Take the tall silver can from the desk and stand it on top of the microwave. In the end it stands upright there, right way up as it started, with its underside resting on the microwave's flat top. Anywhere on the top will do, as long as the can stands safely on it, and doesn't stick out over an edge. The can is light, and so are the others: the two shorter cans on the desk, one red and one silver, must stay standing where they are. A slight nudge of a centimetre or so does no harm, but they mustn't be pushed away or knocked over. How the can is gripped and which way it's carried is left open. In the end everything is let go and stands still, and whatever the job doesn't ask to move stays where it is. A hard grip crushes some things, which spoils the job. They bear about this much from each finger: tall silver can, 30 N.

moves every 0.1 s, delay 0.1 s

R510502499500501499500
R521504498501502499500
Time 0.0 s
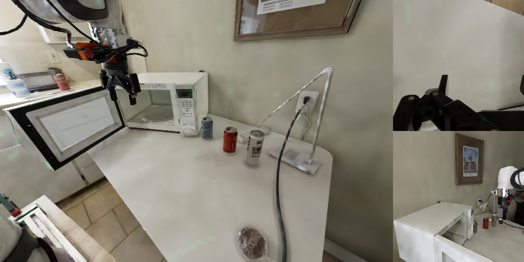C530 R433541378491600500409492540088e405437269

R535506497502503498500
R548509496503504497500
R550510495502503496500
R551511494503504495500
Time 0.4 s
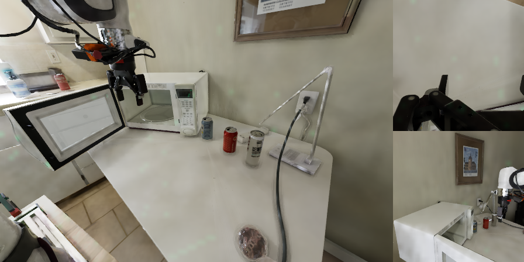C530 R442542378491600502411491544088e406437270

R551512494503504495500
R551511493503504494500
R552512492503505494500
R552512492504505494500
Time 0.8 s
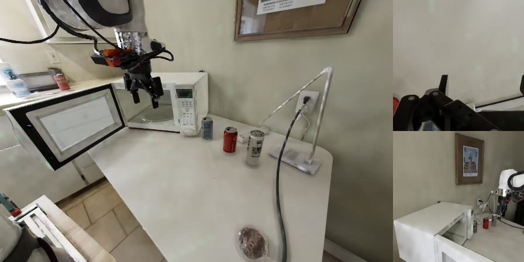C530 R456544376495600505413493549088e408436273

R552512493504505494500
R552512492504505493500
R553512492504506493500
R552511492504506493500
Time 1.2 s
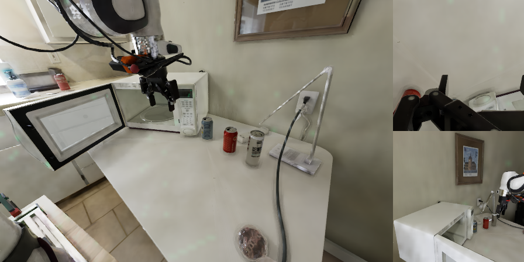C530 R468547375500600509416495554088e410436275

R552511492504506493500
R552511492504507493500
R552511493504507493500
R553511493504507493500
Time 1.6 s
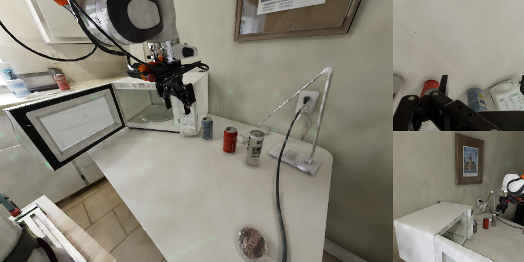C530 R485550373507599514421497561088e413436279

R554511493504507493500
R554510494503507493500
R555510495503507493500
R555510496503507493500
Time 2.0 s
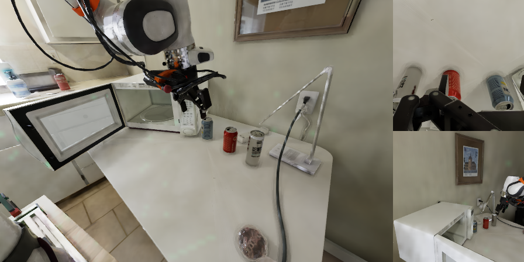C530 R499553371514597518426498568088e418437282

R555510496503507493500
R556510495503507493500
R556510495503507493500
R555510496503507493500
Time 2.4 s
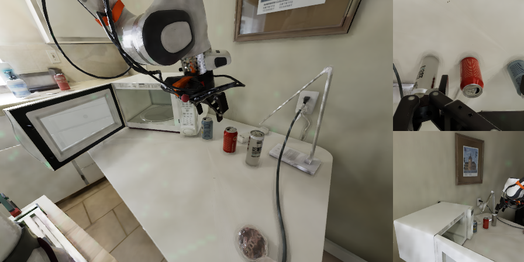C530 R513555370522595521432500573088e423438288

R555512496503506494500
R555514497504506494500
R554515498504506495500
R554518499504506495500
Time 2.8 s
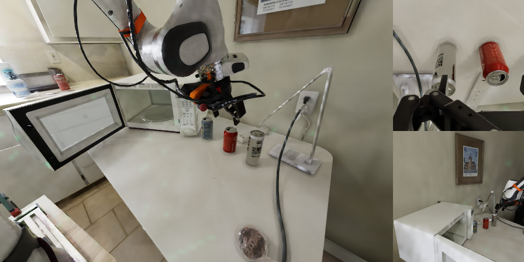C530 R528558368529593522438501578088e430440293

R553520500503505496500
R550520501503505496500
R538516502502503497500
R532516504502502497500
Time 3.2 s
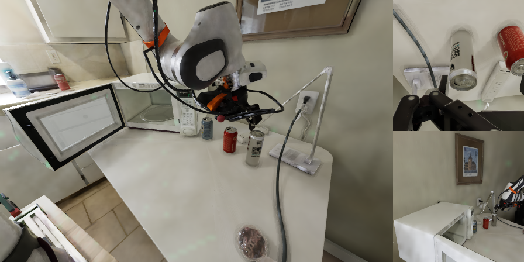C530 R541563367534591523443500582088e437444300

R526515505502501497500
R523515505502501498500
R521514504
R519512504501501498500
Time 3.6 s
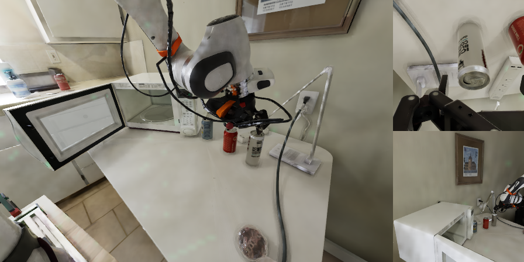C530 R548567368536590524445500583088e442448304

R516510504
R513510504
R511510503
R510510503
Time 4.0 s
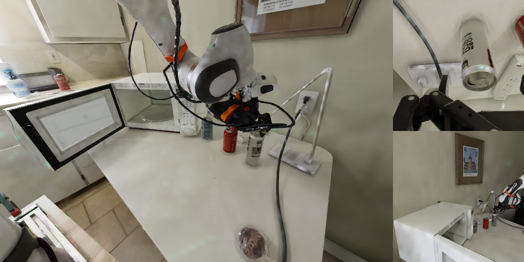C530 R551570368537590523446501584088e445450306

R510510503502501499500
R508507503
R507505502
R505503501
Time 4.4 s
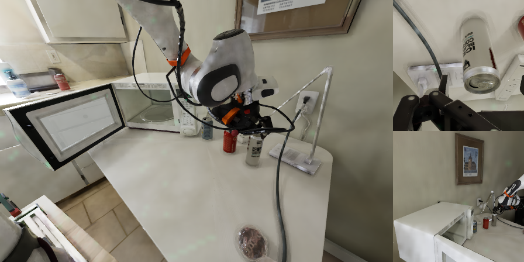C530 R553572369538590523447500585088e447451307

R505501501
R504501501
R504501501
R503502500
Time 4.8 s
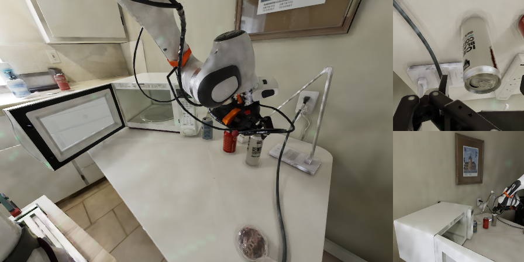C530 R553572369538589524447500585088e448452307

R502502500
hold
hold
hold
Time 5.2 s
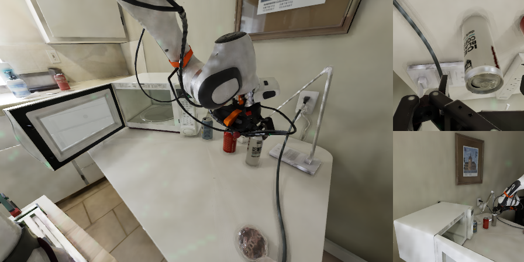C530 R554573369538589524446500584088e449453308

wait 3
R504506505
R508513511500499500500
R512520514
R514525514
R515526511
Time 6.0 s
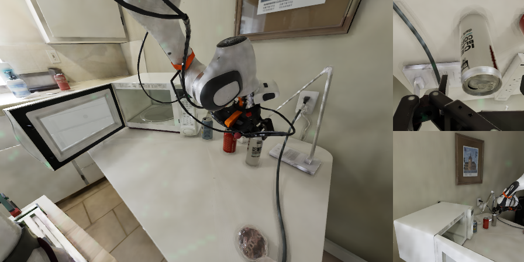C530 R555576372538589525446500584088e451455309

R514524509
R511518506
R509513505
R506508504
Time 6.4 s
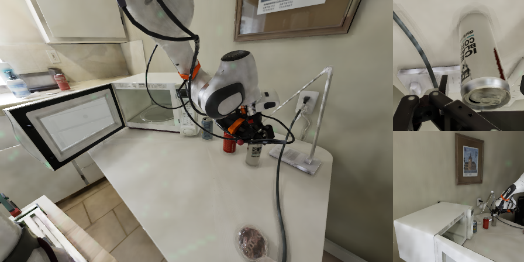C530 R558582374538589525446500584088e455459312

R504504503
R503502502
R502501502
hold
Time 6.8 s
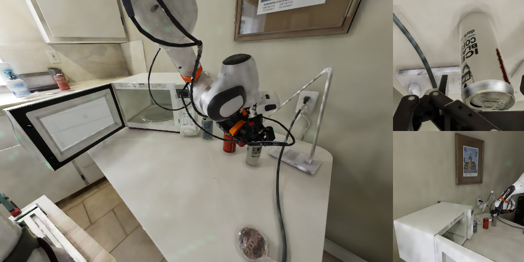C530 R559584375538589525446500584088e457461313

hold
R500501501500499500468
R500501500500499500468
R500501500500500500470
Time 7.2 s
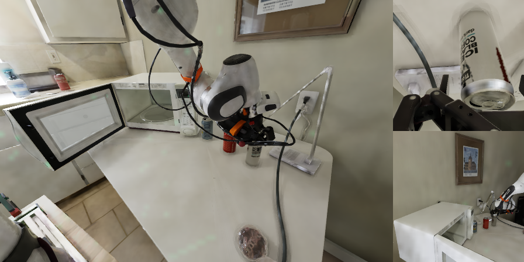C530 R560584375538589525446500584087e457461313

R500500500500500500481
R500500500500500500492
hold
hold
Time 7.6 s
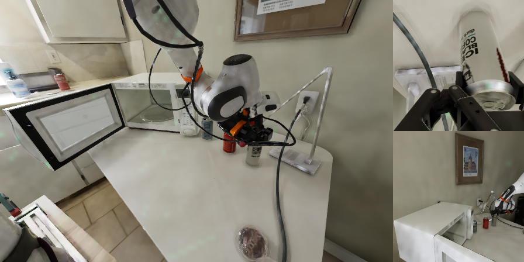C530 R560584375538589525445500584057e457461313

hold
R500488500
R500476500
R499457500
R497442498
R493430496
R490424495498500502500
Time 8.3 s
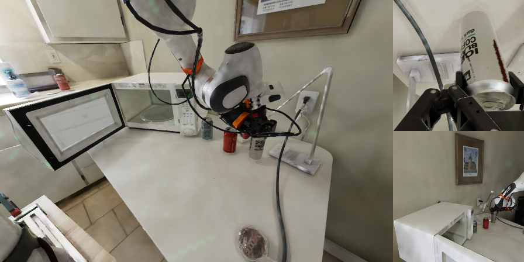C530 R562574376540588527445499584057e454458311

R488427493497501503500
R488433492497501503500
R489456492497502503500
R490477492497502503500
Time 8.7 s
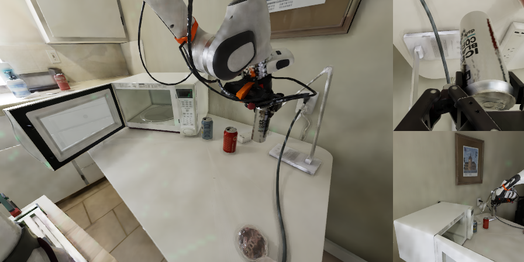C530 R562553377540588527444500583057e446451306

R491493492497502503500
R492501492497502502500
R493502493497502502500
R493502493497503502500
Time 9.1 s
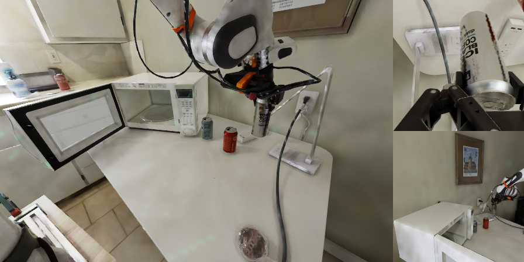C530 R561549377539588528443499583057e444449304

R493501494498502502500
R494500495
R495498496
R496497497
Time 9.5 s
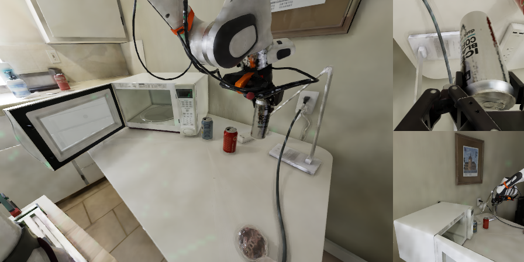C530 R560550376538589525445501583057e444448305

R497497498
R498498500
hold
hold
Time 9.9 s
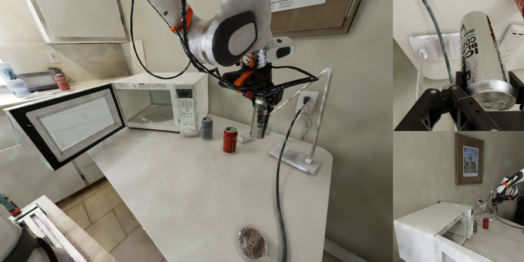C530 R560549375538589525445500584057e443448304

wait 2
R500486499
R498471498500498500500
R493449500500495500500
R489433503500493500500
R481425511500490500500
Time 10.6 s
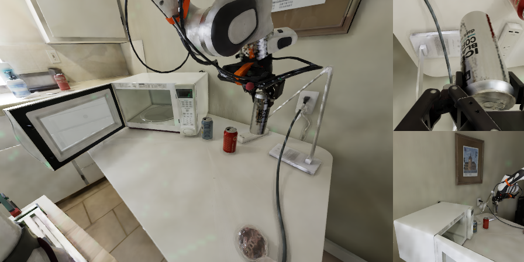C530 R558542375537589525444500583057e440446301

R475425518500488499500
R468433527500486499500
R464440535500485499500
R461449542500484499500
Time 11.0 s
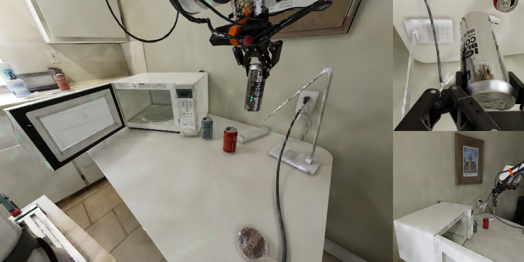C530 R550520379535589529436499577057e432441294

R460455546499484499500
R464465544499485499500
R469472541499487499500
R474477538499488499500
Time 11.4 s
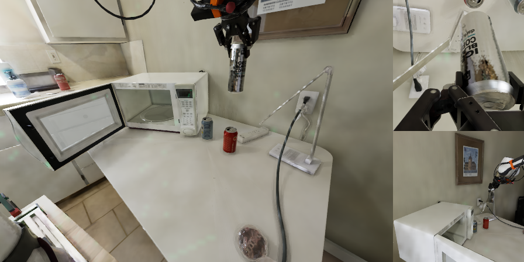C530 R536506392530589534426499568057e427439292

R484484528499490499500
R484486529499490499500
R482487532500490499500
R477485538500489499500
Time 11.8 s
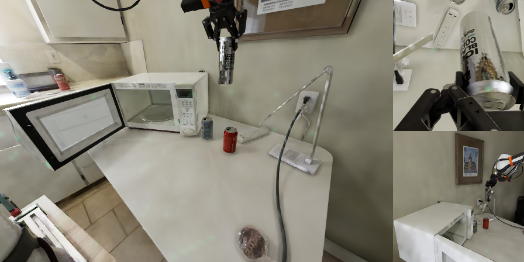C530 R529502399527589535422499562057e425439292

R482488533500491499500
R481489534500490499500
R481491536500490499500
R478491541500489499500
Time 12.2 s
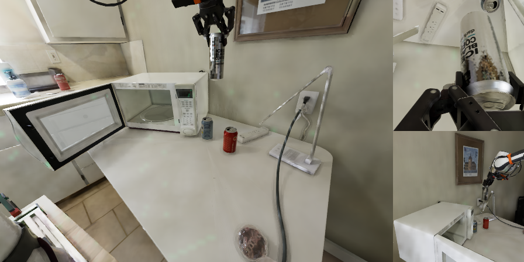C530 R520498407525589538417500555057e424439293

R484493536500491499500
R483494538500491499500
R482495540500491500500
R479495544500490500500
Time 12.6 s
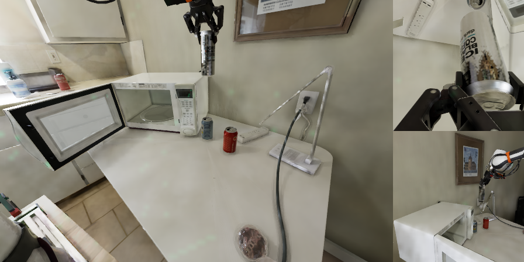C530 R512495415522589539413500549057e424439295

R485496538500492499500
R484497539500492499500
R482498541500492499500
R478498545500492500500
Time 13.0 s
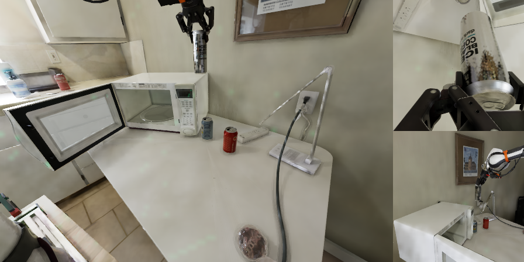C530 R506494423520589540410500544057e424440298

R483499539500493500500
R483500540500494500500
R482501542501495500500
R478502546501495500500
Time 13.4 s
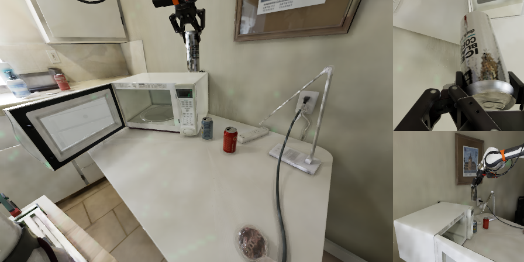C530 R498493432517589541407500538057e425441301

R483502539501496500500
R482504541
R481505542
R477506546
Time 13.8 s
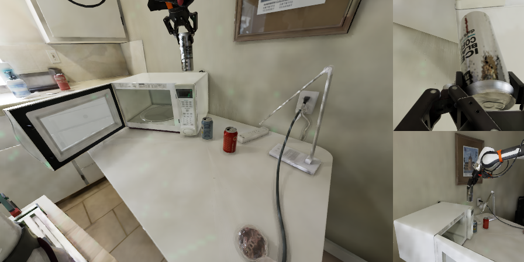C530 R490494442516589542406501534057e426443307

R474509549
R474512550
R480512544
R484514540
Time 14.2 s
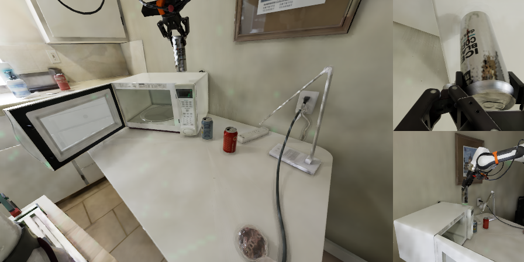C530 R480496452516589542406501533057e426446312

R489515535
R491516531
R495512525
R498513521
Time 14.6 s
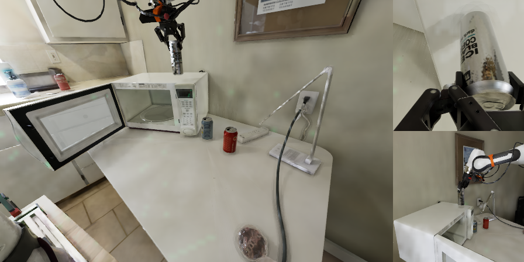C530 R476500458516590542406501533057e426448317

R500513517
R501513516
R501513516
R501512516
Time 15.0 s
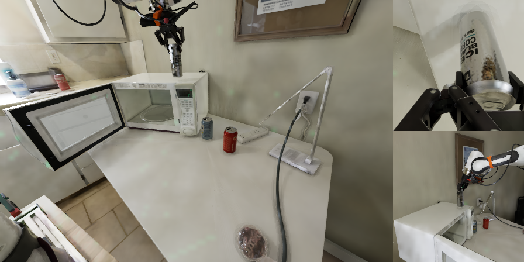C530 R475502460515590541406501534057e427449319

R501513515
R501513514
R501514513
R501512512
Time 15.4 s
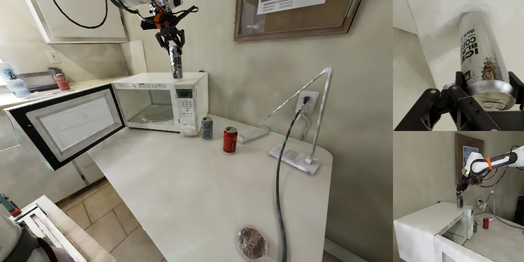C530 R475505461515590540406501534057e427450320

R501509511
R501507511
R501505511
R501505511
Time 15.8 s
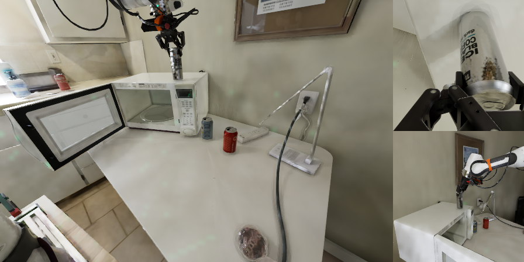C530 R475506461515590540406501533057e427450320

R501505511
R501506509
R500505507
R500503503
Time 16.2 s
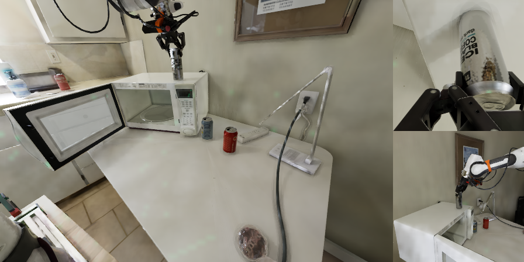C530 R475507463516589543406501533057e427451321

R500503501
R501503500
R501503500
R501503500
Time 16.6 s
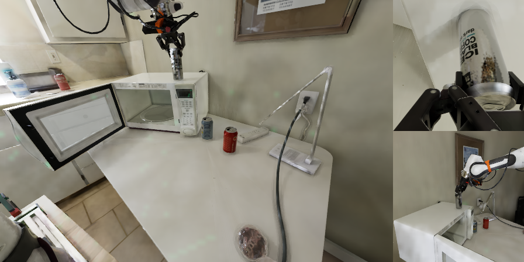C530 R475507463516589543406500533057e427451321

R500502500
hold
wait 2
R500501500499500500532
R500500500499500500532
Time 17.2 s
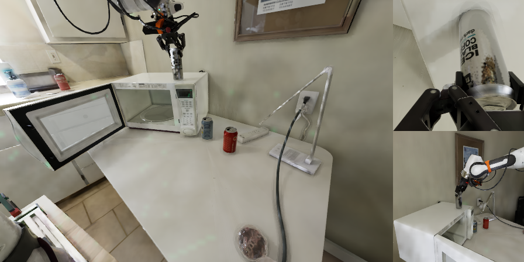C530 R475508463515589543406500533058e428451321

R500499499499500500529
R500493499500500500519
R499484495501500500510
R497478491
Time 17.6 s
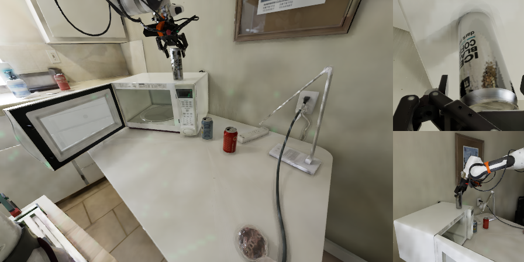C530 R475510464515589542406500533089e428451322

R494466480
R490455470
R487445460
R484441454
